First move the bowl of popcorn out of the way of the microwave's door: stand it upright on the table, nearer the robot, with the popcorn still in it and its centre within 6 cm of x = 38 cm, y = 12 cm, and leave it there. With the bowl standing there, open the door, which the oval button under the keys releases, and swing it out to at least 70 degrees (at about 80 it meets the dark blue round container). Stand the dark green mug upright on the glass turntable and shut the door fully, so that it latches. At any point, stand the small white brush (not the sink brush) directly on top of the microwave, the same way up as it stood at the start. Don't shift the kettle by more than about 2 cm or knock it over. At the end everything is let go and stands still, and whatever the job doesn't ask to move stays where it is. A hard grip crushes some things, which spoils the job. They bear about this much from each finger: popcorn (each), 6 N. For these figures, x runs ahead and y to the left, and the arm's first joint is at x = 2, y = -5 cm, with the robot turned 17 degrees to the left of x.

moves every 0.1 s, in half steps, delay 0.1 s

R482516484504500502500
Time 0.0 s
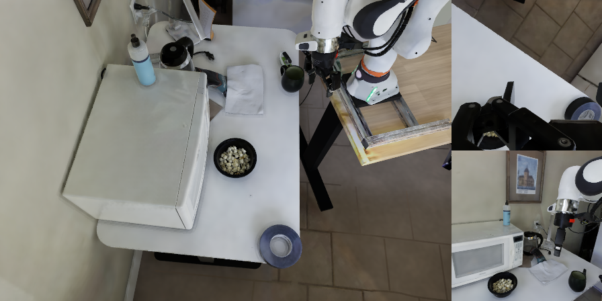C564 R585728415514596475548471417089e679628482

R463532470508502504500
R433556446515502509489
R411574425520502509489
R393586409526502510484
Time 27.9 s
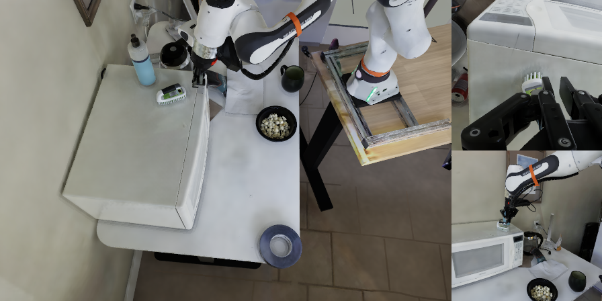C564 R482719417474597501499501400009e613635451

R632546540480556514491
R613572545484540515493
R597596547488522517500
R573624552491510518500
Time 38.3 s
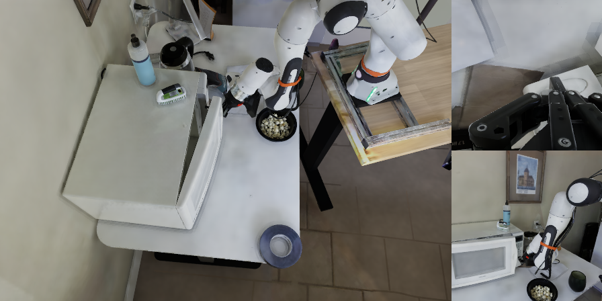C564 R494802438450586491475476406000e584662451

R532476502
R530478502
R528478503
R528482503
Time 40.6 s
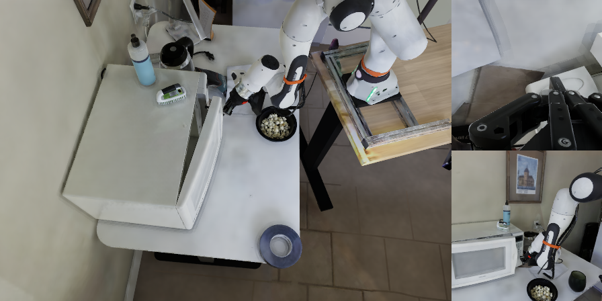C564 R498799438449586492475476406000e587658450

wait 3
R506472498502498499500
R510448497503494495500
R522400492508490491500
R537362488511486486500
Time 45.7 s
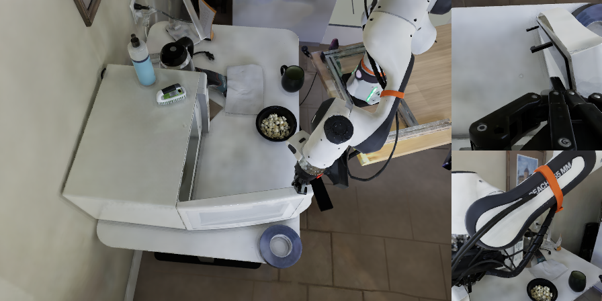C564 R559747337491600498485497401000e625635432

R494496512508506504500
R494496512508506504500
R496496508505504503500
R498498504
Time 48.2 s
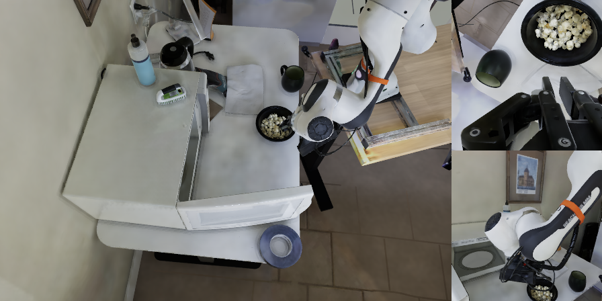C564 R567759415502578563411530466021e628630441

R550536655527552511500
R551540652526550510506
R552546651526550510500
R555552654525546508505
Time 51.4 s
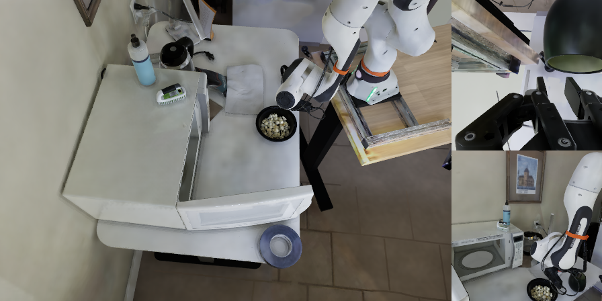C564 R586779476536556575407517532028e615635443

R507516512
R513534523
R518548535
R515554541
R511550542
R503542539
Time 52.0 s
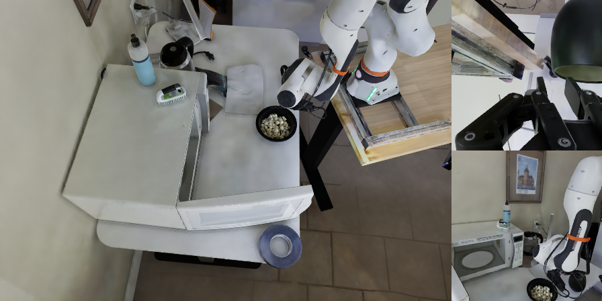C564 R591784480538556574408519533028e613637442

R499534534504496505500e483522470
R497528531504496505500e489518470
R497522528504494505500
R498520523503494503500
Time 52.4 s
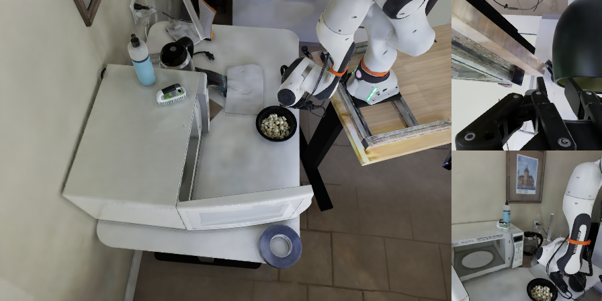C564 R592787484538556573408519534028e611639440

R496520521503494503500
R496520524503494503500e495518468
R495518522504494502500e496518467
R494514518504492502500
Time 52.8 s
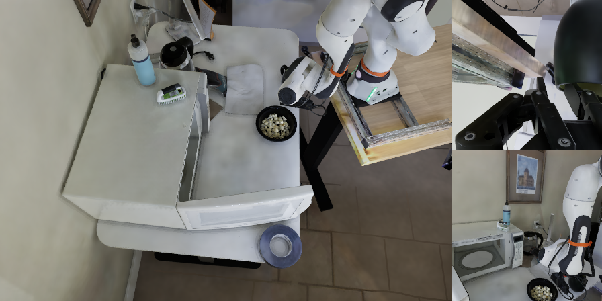C564 R593789486538557573408518534028e611640439

R493512511504494502500
R492510506504494502500
R492508506
R492508506
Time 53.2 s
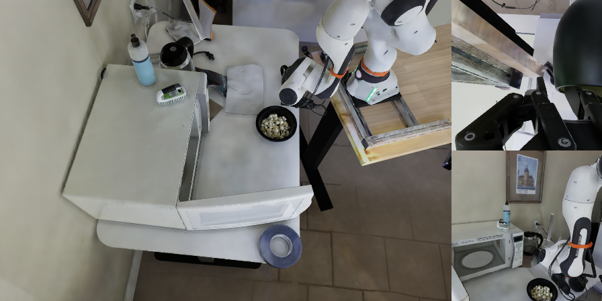C564 R593790487537556574407518533028e611641436

R492506506
R494504505
R494502505
R493500503
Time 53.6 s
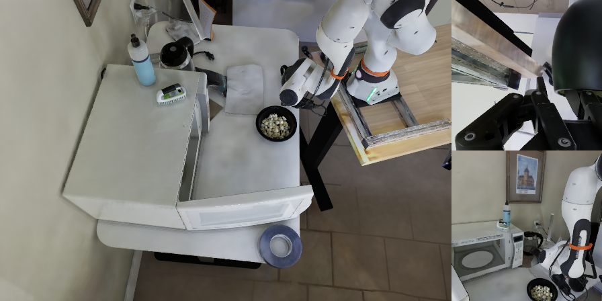C564 R593791487536555575407518532028e610641435

R493498501
R494498499
R494498499
hold
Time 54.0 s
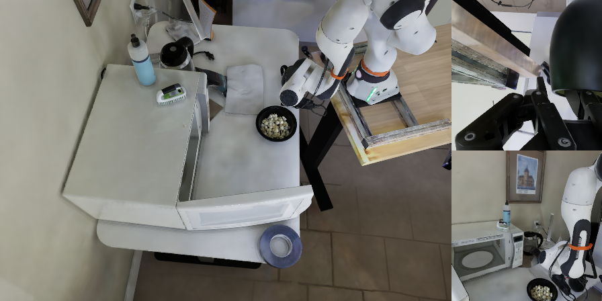C564 R592791487535555575407517531028e610642435

hold
hold
hold
R503498500499502498471
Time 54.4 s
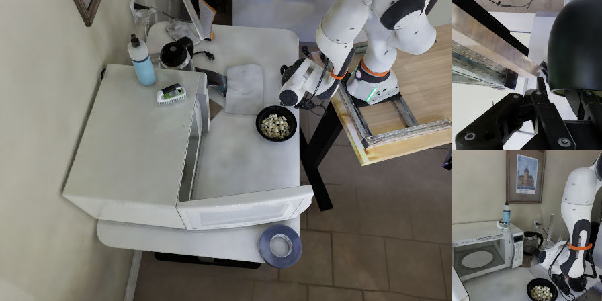C564 R592791487535555575407517531028e610642435

R503498500499500498471
R503498500499500498474
R503498500499500498484
R503500500499502498489
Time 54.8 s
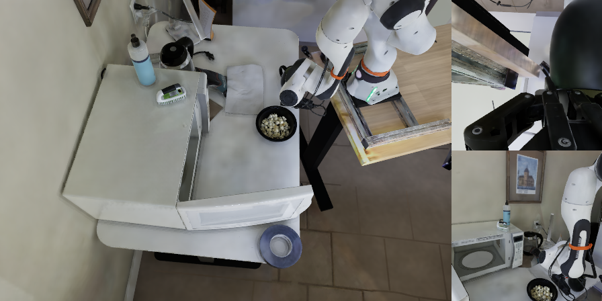C564 R592790487535555576407517531010e610642435

R503500500499500498489
R503500500499500498489
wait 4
R496474495
R490448490500496500490
R476412480500492500490
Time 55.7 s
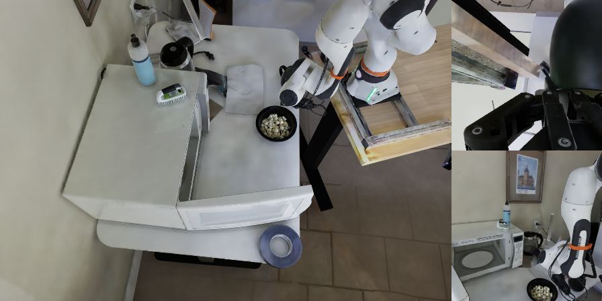C564 R591790487535555575407517531010e612640437

R463380470500488500490
R441372452498476501490
R424376438498466504490
R404404423500454503490
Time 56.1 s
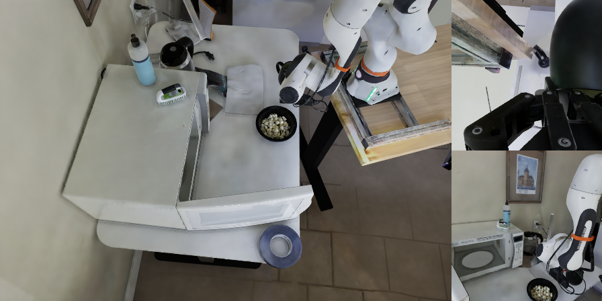C564 R584776483528555578404518522010e619634442

R392428410501446502490
R378450400504440502490
R367464396507438502490
R364472389508436501490
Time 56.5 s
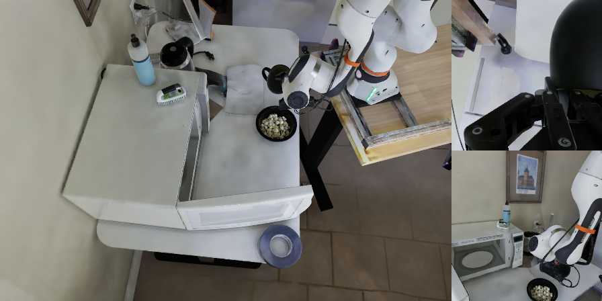C564 R567768470504558582401516494010e625630445

R363480382508438501490
R367488371507438502490
R371496363507438502490
R379498353507440502490
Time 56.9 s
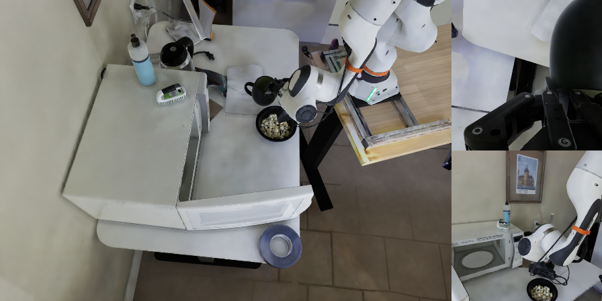C564 R548765453478556580408515464010e625632439

R384500347506442501490
R392502341506444501490
R395502335504446502490
R404504331505448503490
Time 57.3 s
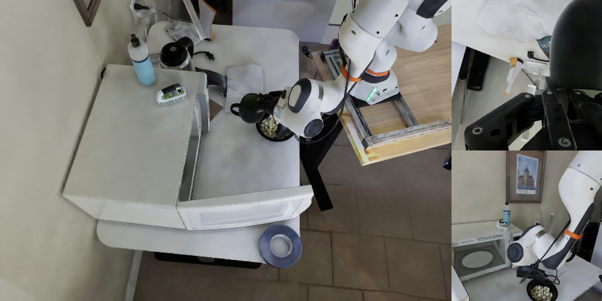C564 R532764433456556571422516440010e623636432

R409506327505448503490
R414508323505450503490
R417508320504450502490
R414508320504450502490
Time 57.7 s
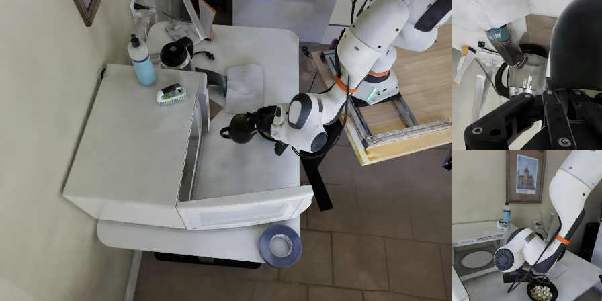C564 R520764410440555558439516422010e621641425

R414508320504448502490
R399512337504450502490
R388516352503452503490
R388520387503462503490
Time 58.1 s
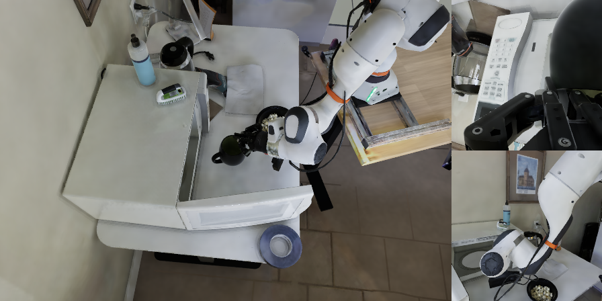C564 R508764388428554543459516410010e618647420

R392522417503470503490
R414520444503478503490
R434516453503482503490
R460510460501486502490
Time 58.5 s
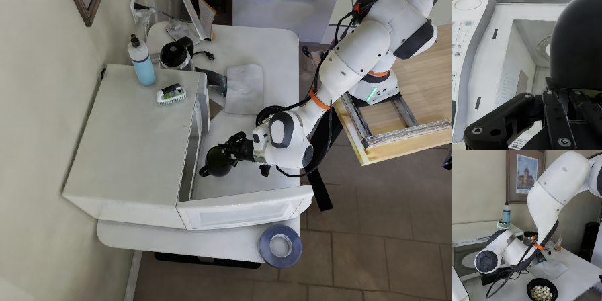C564 R494767382423553535469517406010e612653417

R480506459501490502490
R491504463500492500490
R497502464500492500490
R499504467500492500490
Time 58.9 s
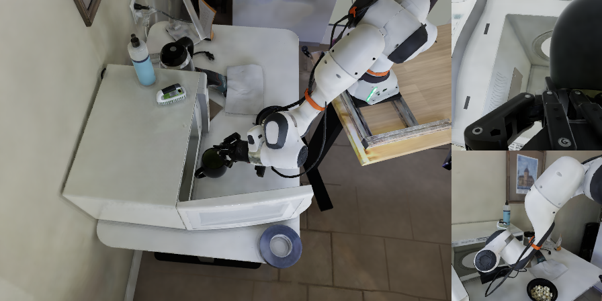C564 R492767381422553534470517406010e611655416

R499504470498494501490
R500504474
R501502482
R501500489
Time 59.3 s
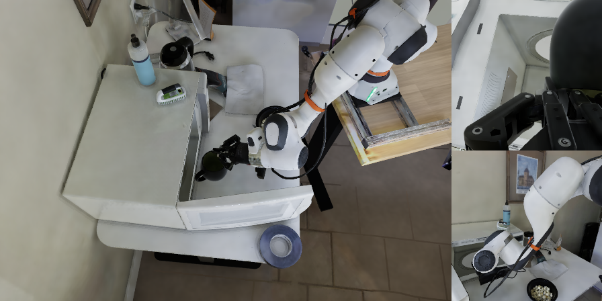C564 R492768377422553532473517405010e611656415

hold
hold
R498498504
R498500504
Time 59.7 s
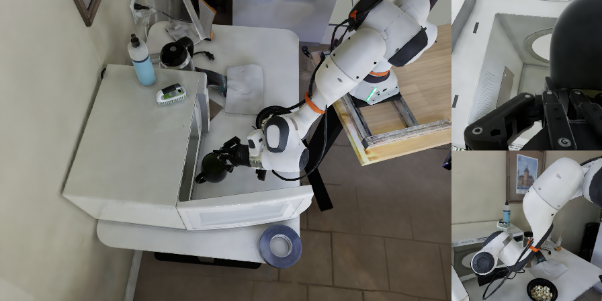C564 R492767377421553532473517405010e611657414

R501500502
hold
hold
hold
R477504503
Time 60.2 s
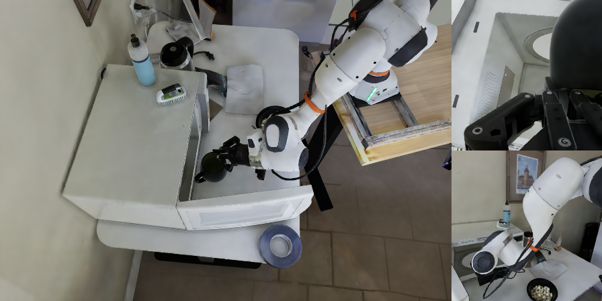C564 R491767377421553532473517405010e611657414

R452508508501500502490
R422512512
R403518514503498503490
R404520511
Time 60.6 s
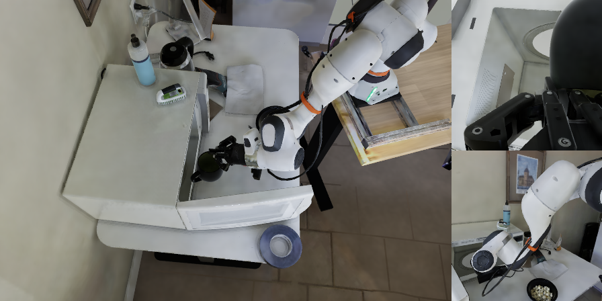C564 R485768378421552532472515405010e608660414

R399522509
R399522505504496502490
R409518502
R407520503
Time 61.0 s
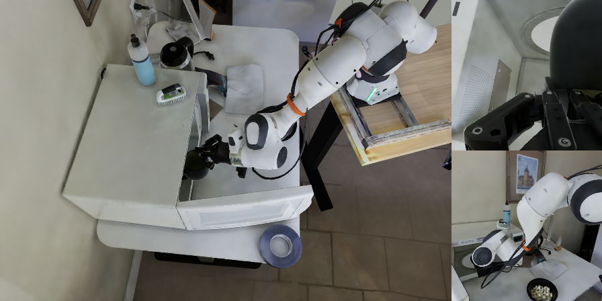C564 R471770381419550532473515405010e601668414

R407522503
R406524504
R410526503
R426524501
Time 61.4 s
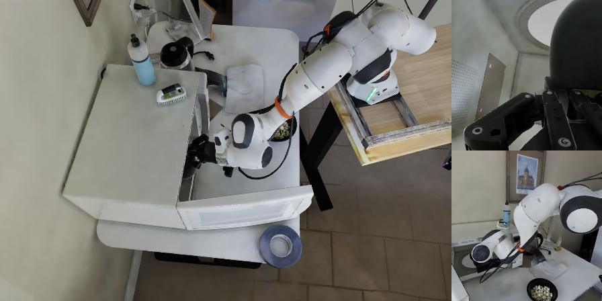C564 R459771382418548532473516405010e595676415

R438524499
R448522499
R455520498
R460518499
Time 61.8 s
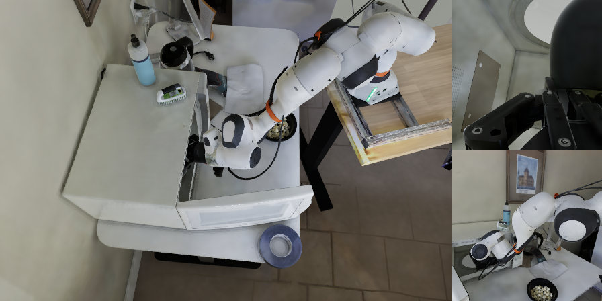C564 R452773383418548531473517405010e591683417

R466518499
R470520501
R474522503
R478524505
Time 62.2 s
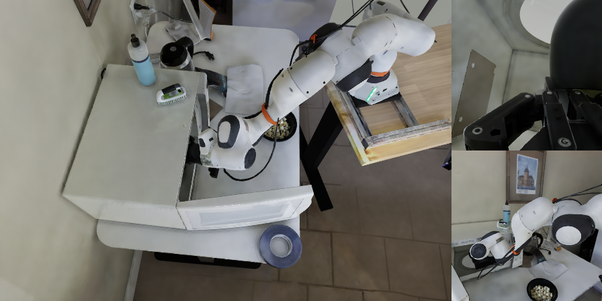C564 R448775382418548531474516405010e589688418

R478524505
R484520505501502494490
R488514504501502494490
R491510505501502494490
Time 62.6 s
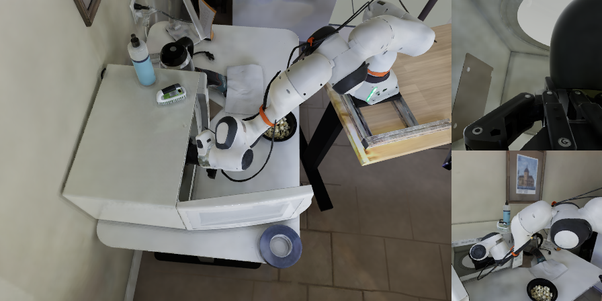C564 R447777382418548531474517405010e588691418

R492508506499502493490
R493506508499502493490
R493508508499504493490
R495506507
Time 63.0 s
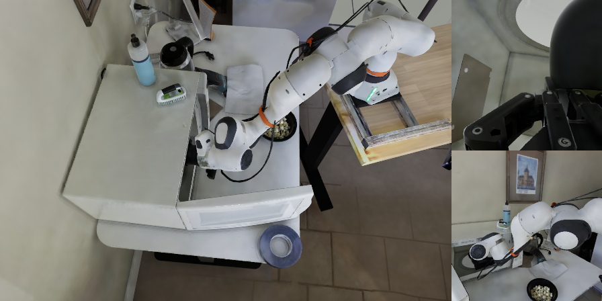C564 R446777382419549531474517405010e587692419

R497506505
R501504504
R503504503
R504504502
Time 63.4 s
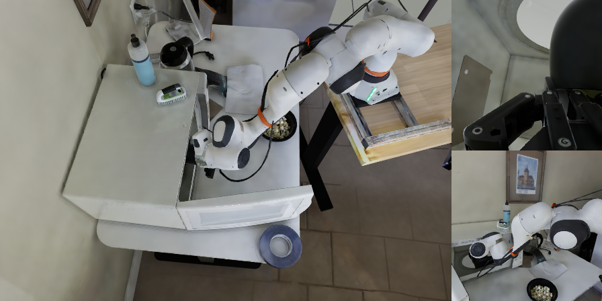C564 R445777383419550531473517405010e586693420

R504504502
R504504502
R504504502
R504504502
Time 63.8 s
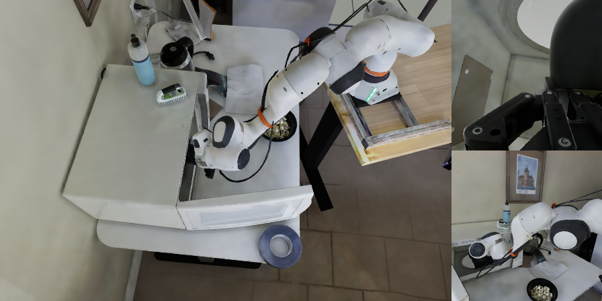C564 R445777383420550532473517405010e586693420

R504504502
R504504502
R504504502
R504504502
R504504502
R503504500
R503504500
R503504500
R501504502
R501504502
R501504502500498500519
R501504502500498500519
R501504502500498500518
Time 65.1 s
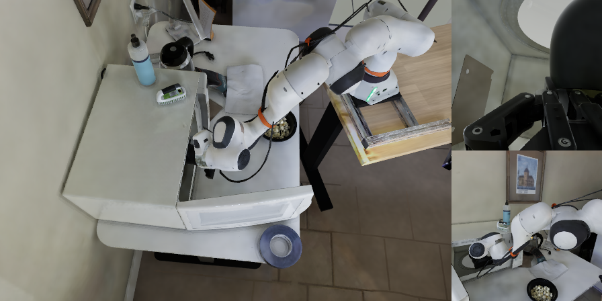C564 R446777383420550532473517405020e586693420

R502500499498498501509
R502500496
R502500496
R502502496
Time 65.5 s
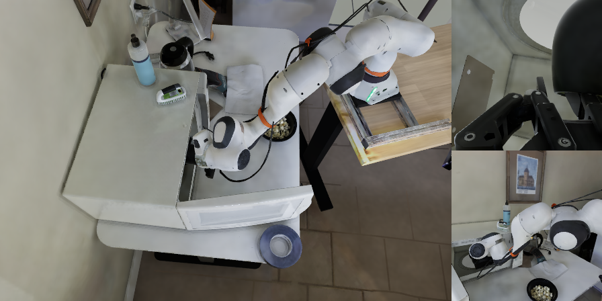C564 R446777383420550532473518405029e587693419

hold
hold
hold
hold
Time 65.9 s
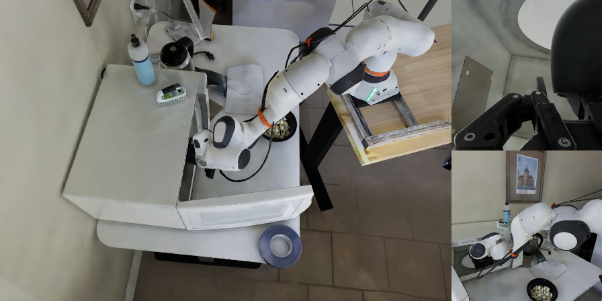C564 R446778383419550531473517405029e587693419

R509488495
R517478492
R537464485
R555450479
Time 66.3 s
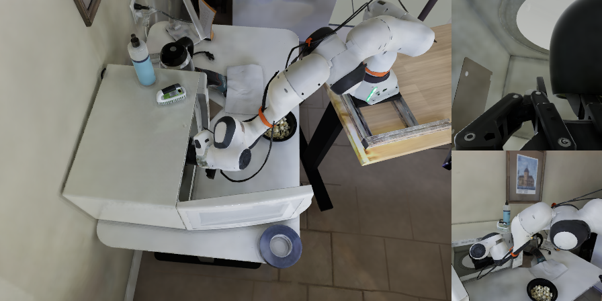C564 R447778382419550531474516405029e588690418

R575434472
R590422471
R611408472
R627398472
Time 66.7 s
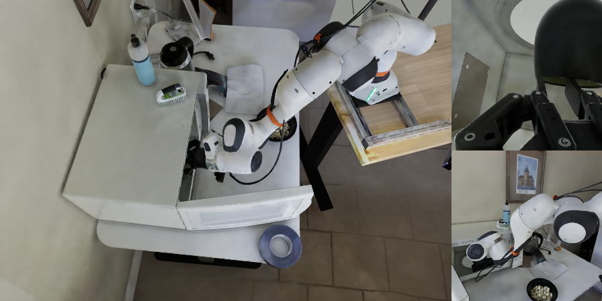C564 R458771374419551529476515404029e595680415

R636386478503506497500
R641380481501504494500
R639374488495498481491
R639372493488492469491
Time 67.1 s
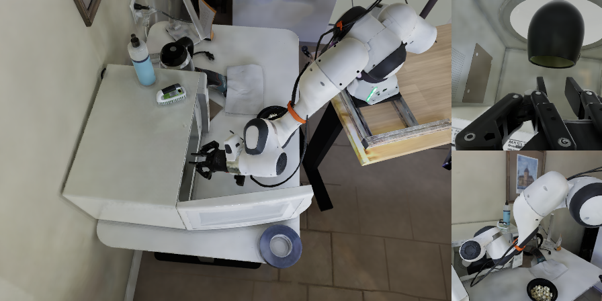C564 R476758366419552527478515404027e605663415

R634372500485490459487
R630370498482484455494
R612386499484484461492
R595402500486484467500
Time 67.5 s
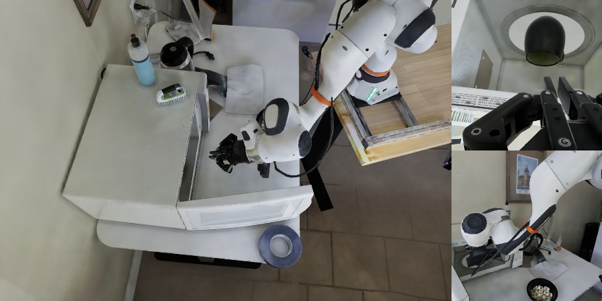C564 R494743364429569517485509402013e615645425

R569428503491488473500
R549448504494490479500
R525464503497494487500
R508476504498496491500
